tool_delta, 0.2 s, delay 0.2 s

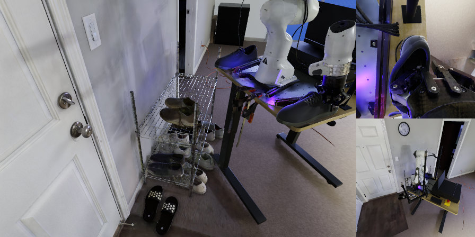R 656 515 721, 27 96 -7, 29 -15 -95, 23. Camera 570, 0 62 78, 100 0 0

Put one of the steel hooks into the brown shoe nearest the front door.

R498500454501500501500
